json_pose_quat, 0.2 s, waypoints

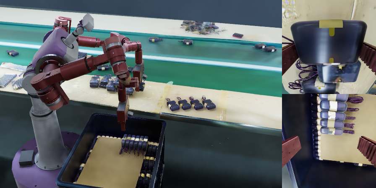R 364 -187 -16, 4 2 -100, -25 -97 -3, 92. L 489 99 59, 0 0 -100, -30 -95 0, 87. Camera 266 -1612 1173, 11 82 -56, 99 -14 0
{"right": {"position": [0.364, -0.187, -0.016], "rotation": [0.013, -0.992, 0.125, -0.016], "gripper": 0.092}, "left": {"position": [0.489, 0.099, 0.059], "rotation": [0.001, 0.988, -0.153, 0.002], "gripper": 0.087}}

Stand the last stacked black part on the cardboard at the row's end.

{"right": {"position": [0.383, -0.194, 0.046], "rotation": [0.075, -0.996, 0.016, -0.044]}, "left": {"position": [0.488, 0.076, 0.093], "rotation": [0.009, 0.976, -0.215, 0.029], "gripper": 0.046}}
